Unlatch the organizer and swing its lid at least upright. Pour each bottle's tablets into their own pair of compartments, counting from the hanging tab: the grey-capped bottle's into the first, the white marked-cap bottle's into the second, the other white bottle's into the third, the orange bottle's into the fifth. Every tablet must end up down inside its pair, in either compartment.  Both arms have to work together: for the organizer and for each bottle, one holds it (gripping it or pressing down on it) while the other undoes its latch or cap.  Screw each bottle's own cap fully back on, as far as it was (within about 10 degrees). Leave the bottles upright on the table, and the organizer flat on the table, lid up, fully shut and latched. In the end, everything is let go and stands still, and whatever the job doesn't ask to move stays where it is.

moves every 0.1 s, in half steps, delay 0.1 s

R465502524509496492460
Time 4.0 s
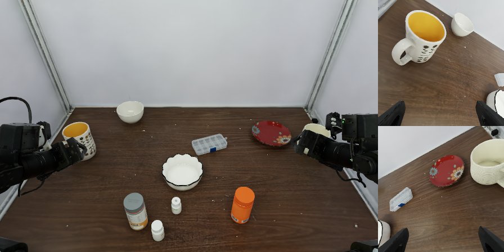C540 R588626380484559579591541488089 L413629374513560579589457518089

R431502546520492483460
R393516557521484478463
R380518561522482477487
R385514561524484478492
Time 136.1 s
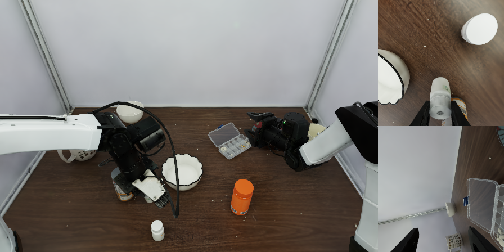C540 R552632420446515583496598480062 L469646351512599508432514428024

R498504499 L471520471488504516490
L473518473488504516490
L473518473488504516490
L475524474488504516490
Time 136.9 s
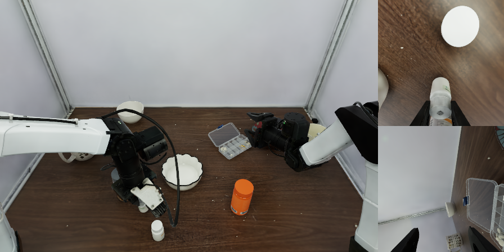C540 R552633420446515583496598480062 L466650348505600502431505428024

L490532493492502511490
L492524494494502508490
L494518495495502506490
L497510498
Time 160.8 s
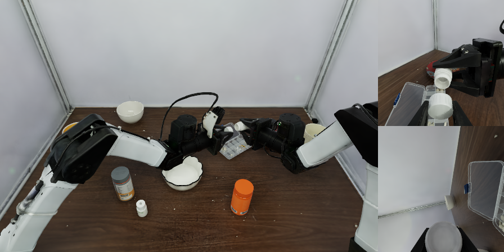C540 R546632416441515580497598480031 L534632405583512554555499416028

R500506500
R500506500 L500496500
R500506500 L501496498
R500506500 L503492500
R500506500 L503490500
R498504499 L503490500
R500504500 L503488500
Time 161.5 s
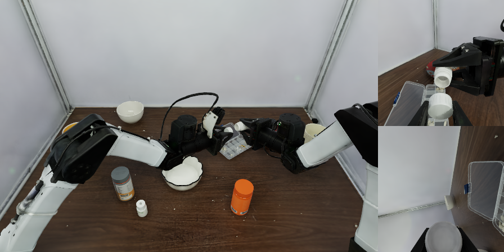C540 R546632416441515580498598480031 L534632405583513554555499416028

R500504500 L503486500
L503486500
R476502489500494500490 L503486500
R454502478500488500490 L503486500
R449502475500486500490 L503486500
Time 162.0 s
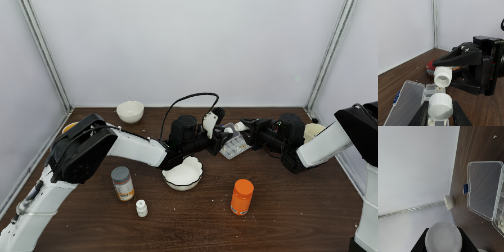C540 R545632416441516579498598479031 L534633405583514554555499416028

R446500472500486500490 L503486500
R455500477500488500490 L503486500
R461500479500490500490 L503486500
R464498481502490501490 L509488504
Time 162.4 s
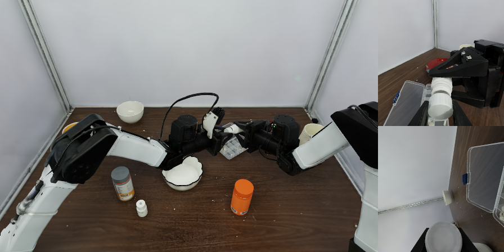C540 R540633413438517577499598478031 L534633405583514554555499416028

R466494482502490501490 L514490511
R475490487503492502490 L513492510
R484494491502494501490 L511492508
R481496488502492501490 L509494504524504508490
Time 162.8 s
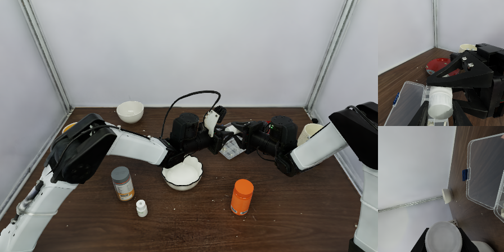C540 R538633412437516576500598479031 L535632406583516554555499416028

R481496488500492503490 L509494504546506519490
R481496488500492503490 L509494504576510539490
R483496490500492503490 L508494503598512553490
R484496491500492503490 L508492503613514562490
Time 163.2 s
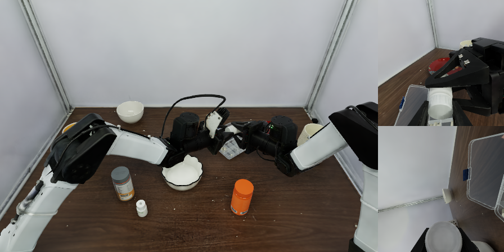C540 R538633412437516576499598479031 L535632406583516554550525417028

R486498492499494502490 L509492504622516568490
R492498494 L501492498628516573490
R497498498499496502490 L495494494631518575490
R497498498 L494494495633518576490
